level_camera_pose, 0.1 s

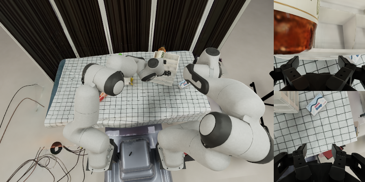R 379 844 579, 3 99 10, 97 0 -25, 53. L 196 959 745, 33 86 38, 93 -25 -25, 85. Camera 1112, -2 85 52, 100 2 0
R595711395503599510597500475053 L549740436533586538593475475085

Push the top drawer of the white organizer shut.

R595711395503599510597500475054 L549739436533586538593475475085
